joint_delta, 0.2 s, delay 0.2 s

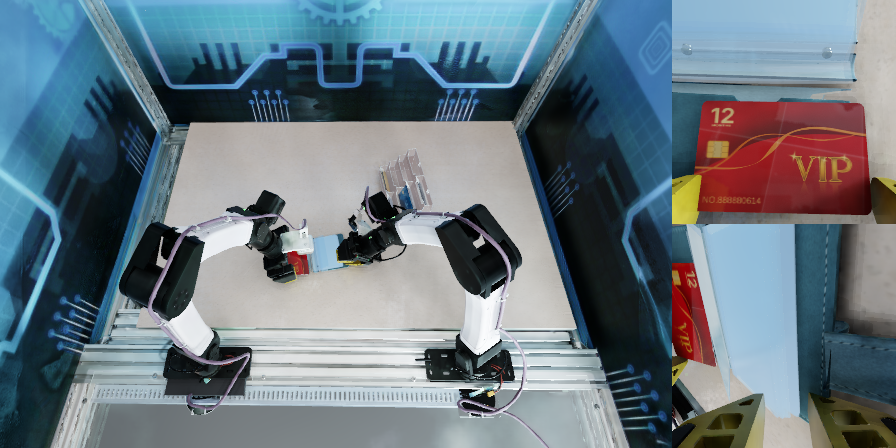R joints 32 111 57 -16 -38 31, 263 -12 19, -10 68 -73, 11 -72 -69, 22. L joints -24 97 51 -32 19 53, 262 131 23, 3 -36 -93, -98 -18 4, 84. Camera -159 -6 953, 50 1 -87, 1 -100 -1

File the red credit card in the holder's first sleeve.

R500500500500500500501 L541465489537565521489
